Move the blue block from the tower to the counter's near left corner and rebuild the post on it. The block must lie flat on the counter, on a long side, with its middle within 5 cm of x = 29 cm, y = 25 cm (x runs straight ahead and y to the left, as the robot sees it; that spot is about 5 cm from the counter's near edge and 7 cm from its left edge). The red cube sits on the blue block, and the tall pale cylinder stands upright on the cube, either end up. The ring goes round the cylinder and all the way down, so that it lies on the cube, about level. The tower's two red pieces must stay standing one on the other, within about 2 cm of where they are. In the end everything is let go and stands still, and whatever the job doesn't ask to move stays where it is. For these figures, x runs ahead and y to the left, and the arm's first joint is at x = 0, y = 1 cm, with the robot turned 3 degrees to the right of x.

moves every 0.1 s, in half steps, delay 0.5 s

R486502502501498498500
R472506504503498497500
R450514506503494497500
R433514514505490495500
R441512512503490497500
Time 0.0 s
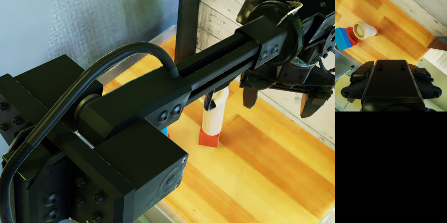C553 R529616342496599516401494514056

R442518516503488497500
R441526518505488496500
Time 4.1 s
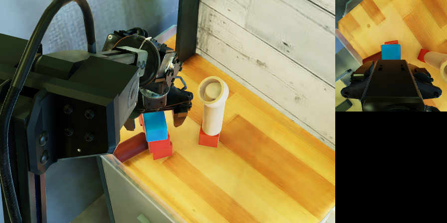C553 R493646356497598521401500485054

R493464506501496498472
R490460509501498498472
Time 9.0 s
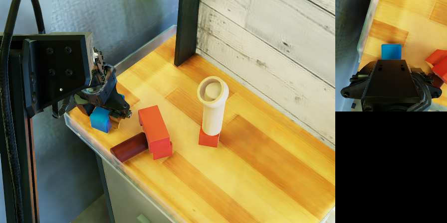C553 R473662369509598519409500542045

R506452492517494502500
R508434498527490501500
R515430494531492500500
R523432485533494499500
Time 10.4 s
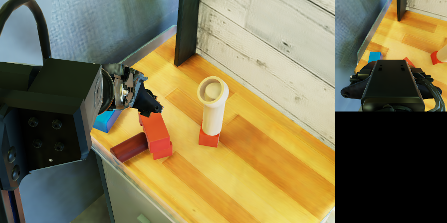C553 R488641361511578561406489532045

R539518477500510494500
R532516479500508494500
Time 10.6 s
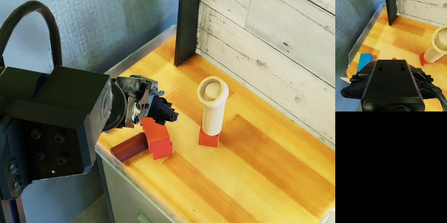C553 R494641358517574565407491535045

R526514482501506496500
R520512484
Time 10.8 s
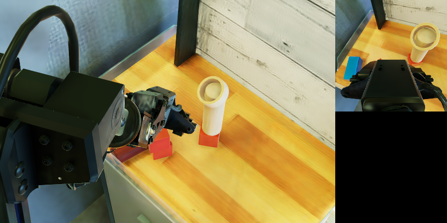C553 R501641355524569568408494538045

R518512489499504496500
R515512496
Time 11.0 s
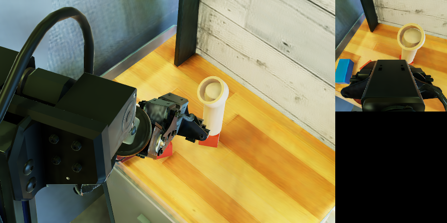C553 R503642354526568568408495540045

R514512498499502496500
R516510498501502496500
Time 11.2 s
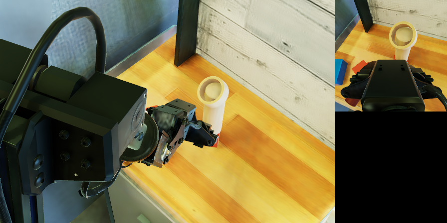C553 R506643353529567569409496542045

R516508498
R512504499
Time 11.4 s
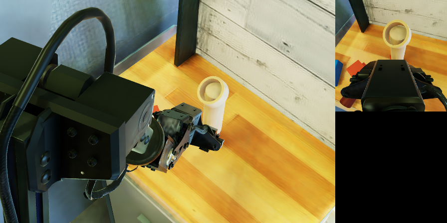C553 R507643353530566569409497542045

R506502500
R504500499
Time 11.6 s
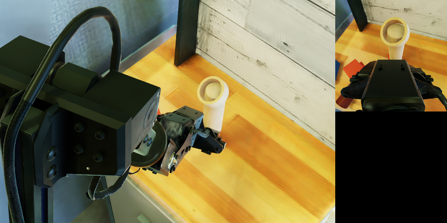C553 R508645353530566568409498542045

R506500498
R504500499
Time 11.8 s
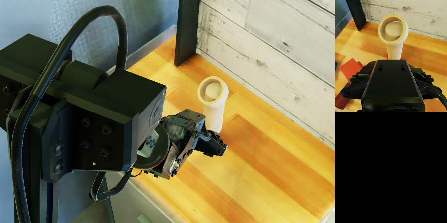C553 R509646352531566568410499543045

R504500499
hold
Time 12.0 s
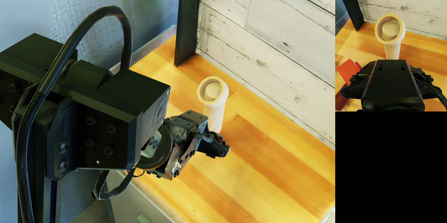C553 R509646353532566568410499543045

hold
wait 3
R502508501502490499500
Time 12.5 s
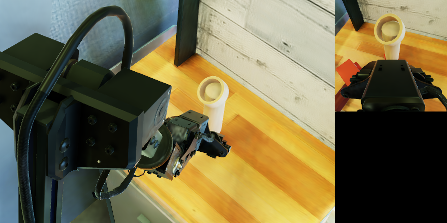C553 R510646353532566568410499543045

R504516501502480501500
R512526497499476502500
R515530496499472502500
R516530500501472502500
R515530502499472502500
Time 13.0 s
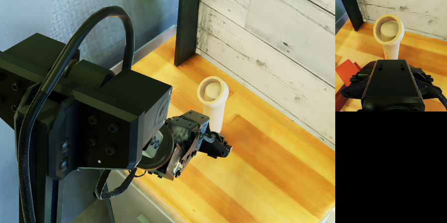C553 R510646353530565570408501539045

R507532517499484502500
R501532527500496500500
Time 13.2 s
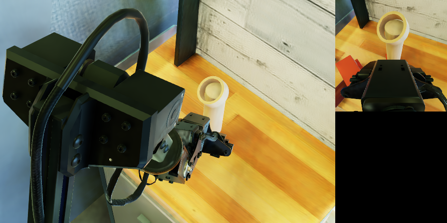C553 R510649353522565573404500529045

R494524522
R495520518
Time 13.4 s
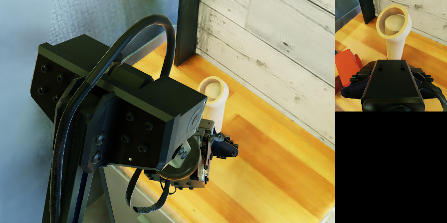C553 R511652354511565575401500514045

R491520519496498501500
R492516517
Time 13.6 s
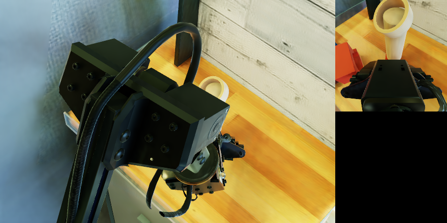C553 R513654355507565576400500510045

R494508508498500501493
R494504502498500501493
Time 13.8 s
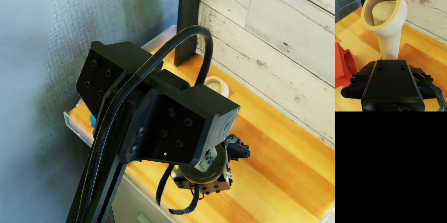C553 R514657356508565575401499512045

R494502502498500501489
R494502502498500501493
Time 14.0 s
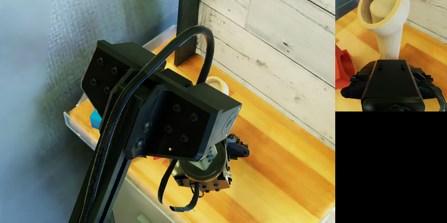C553 R514658358508565576401499511045

R494502500498500501464
R496502499498500501467
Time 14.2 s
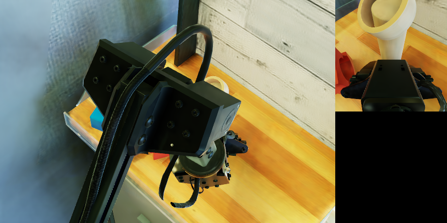C553 R514659360508565576401499511043

R498494494498500501472
R503488489497502503472
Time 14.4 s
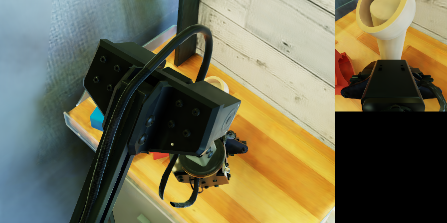C553 R514659360508565576401499511036

R506484492499502502472
R505482495
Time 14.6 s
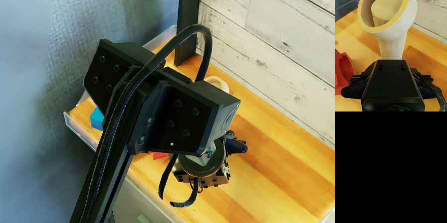C553 R513659360508565576401499511029

R503486497
R503490497
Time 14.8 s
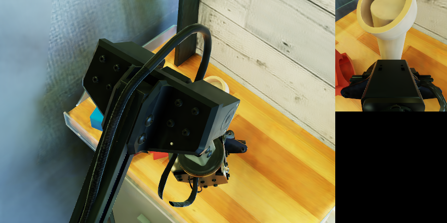C553 R513659360508565576401499511029

R501494498
R499494498
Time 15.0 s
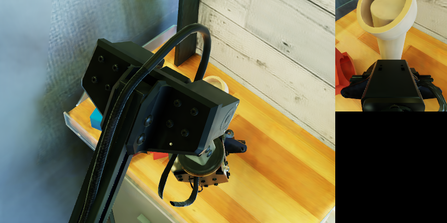C553 R513658360507566575400499510029

R501494498
R501496498
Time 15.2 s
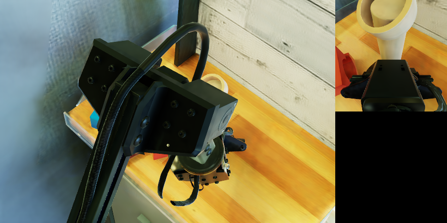C553 R513657360507565575400499510029

hold
hold
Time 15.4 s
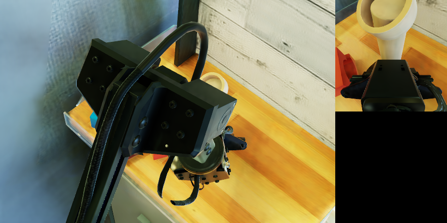C553 R513657360507565575400499510029

hold
hold
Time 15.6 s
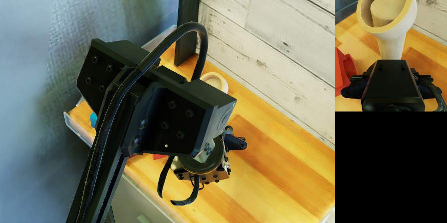C553 R513657360507565575400499510029

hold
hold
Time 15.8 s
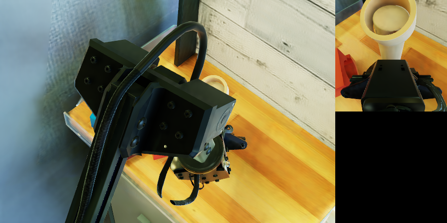C553 R513656360507565576400499510029

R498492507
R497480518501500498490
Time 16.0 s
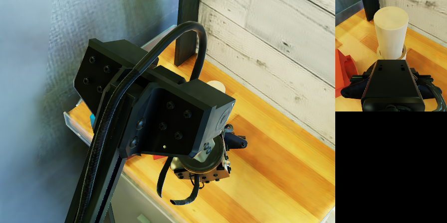C553 R513656360507565576400499510029

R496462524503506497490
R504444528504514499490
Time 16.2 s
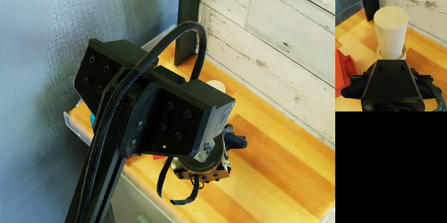C553 R513656360507565575401499510029

R481440528502514499490
R465440530503512497490
R448450531504518499490
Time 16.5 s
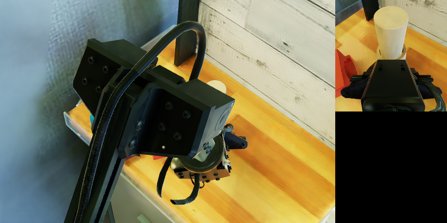C553 R514655360509567574401499512029

R441462529504524499490
R428474524504524499490
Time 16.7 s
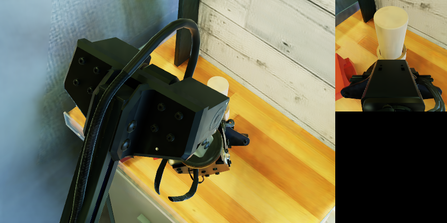C553 R514652360511568573401499517029

R421480524504526499490
R413486524504524499490
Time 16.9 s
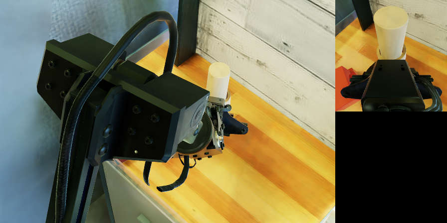C553 R512645364520567572404498528029

R409492525503524497490
R411496522501524498490
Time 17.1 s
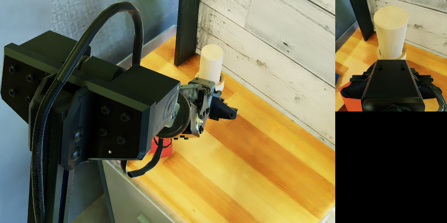C553 R507642366528566569408499539029

R415498521501524498490
R424506517501518498490
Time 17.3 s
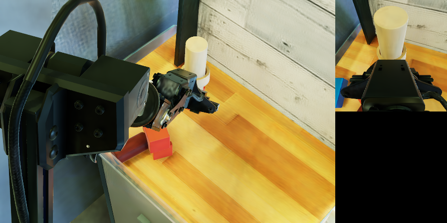C553 R501642366535567565413499549029

R429510513499510498490
R442520508499508498490
